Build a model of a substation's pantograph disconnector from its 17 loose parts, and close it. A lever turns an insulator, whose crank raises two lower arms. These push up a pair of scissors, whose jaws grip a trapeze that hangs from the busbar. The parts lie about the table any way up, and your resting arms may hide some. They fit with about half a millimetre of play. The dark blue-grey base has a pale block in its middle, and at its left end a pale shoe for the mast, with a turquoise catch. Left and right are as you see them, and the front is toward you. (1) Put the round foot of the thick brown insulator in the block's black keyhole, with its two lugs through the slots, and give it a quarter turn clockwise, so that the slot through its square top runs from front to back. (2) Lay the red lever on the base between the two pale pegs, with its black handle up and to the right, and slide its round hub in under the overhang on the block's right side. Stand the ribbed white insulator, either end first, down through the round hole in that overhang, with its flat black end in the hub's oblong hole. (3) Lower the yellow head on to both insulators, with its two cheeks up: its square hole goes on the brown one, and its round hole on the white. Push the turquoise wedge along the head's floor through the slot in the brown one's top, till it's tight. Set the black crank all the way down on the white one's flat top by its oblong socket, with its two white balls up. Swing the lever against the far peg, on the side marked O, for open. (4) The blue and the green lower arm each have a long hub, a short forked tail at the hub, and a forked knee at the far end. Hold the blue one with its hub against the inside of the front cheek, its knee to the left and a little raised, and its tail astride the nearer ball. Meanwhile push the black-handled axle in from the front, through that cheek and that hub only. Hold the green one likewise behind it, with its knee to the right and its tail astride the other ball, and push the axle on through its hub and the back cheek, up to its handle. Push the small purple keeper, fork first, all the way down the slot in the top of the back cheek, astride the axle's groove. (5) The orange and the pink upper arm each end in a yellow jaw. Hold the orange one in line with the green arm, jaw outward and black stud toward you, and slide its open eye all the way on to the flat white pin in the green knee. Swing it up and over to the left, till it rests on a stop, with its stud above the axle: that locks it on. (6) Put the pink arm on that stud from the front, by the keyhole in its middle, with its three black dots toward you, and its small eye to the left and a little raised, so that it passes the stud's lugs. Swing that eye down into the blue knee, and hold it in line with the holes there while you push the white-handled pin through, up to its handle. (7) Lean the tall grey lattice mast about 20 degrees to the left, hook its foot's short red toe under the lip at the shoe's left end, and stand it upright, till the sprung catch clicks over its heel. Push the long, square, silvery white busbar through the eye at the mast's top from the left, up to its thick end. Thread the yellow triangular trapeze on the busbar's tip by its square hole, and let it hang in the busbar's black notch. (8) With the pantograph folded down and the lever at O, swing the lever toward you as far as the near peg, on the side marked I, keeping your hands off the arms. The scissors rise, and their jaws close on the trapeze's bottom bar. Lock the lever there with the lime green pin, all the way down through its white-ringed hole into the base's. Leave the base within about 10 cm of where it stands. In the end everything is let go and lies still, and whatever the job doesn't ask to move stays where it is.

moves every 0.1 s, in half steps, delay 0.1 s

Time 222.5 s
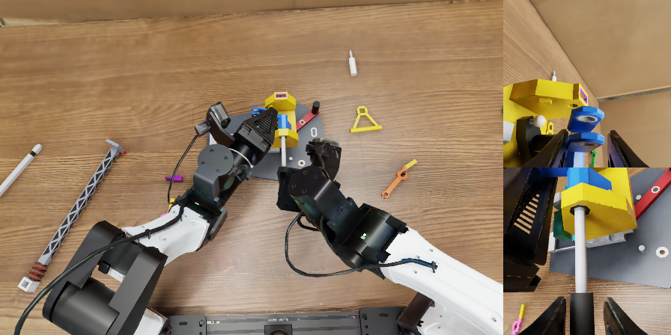C571 R510692313462566565587550500026 L502686340552514584531405497028

R523424442512494505500 L422512445494486510500
R519432453512496505500 L422518460495482512500
R536452469513496500500 L416534474488478521500
R558474478513496496500 L405542484484476530500
R578488477513494489500 L396528484487476533500
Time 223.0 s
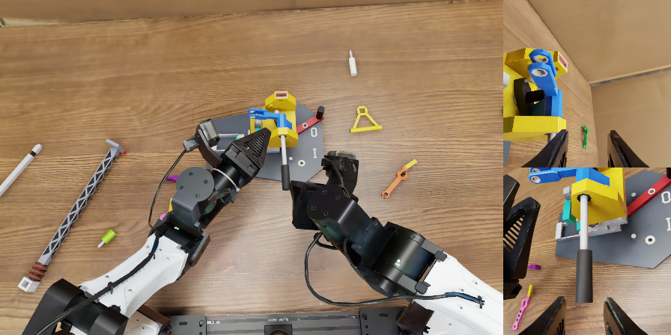C571 R516683305459563566586551505026 L497680327558517580534406495028

R564502480510494488500 L412522494494476528500
R559514484507488488500 L414530498491478531500
R567520487506486486500 L408542498484478539500
R578522486506486486500 L400526500486476540500
R574520488509482487500 L402504504493480539500
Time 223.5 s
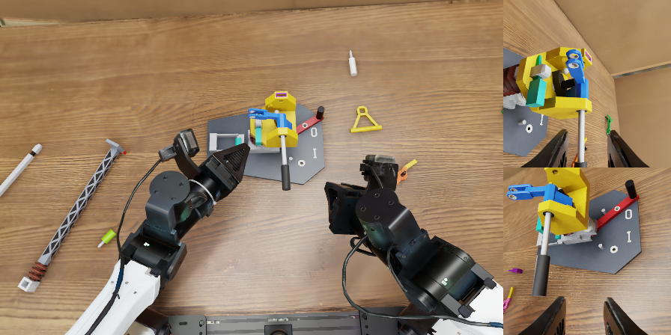C571 R533683304464562569589545506026 L487681320555531577548412501028

R571522490509480487500 L401498506493480541500
R565526488508476485500 L402508504492482542500
R557526490509474487500 L403512503491482545500
R555528493509474487500 L403512503491482545500
R553528494507474488500 L402512504491482545500
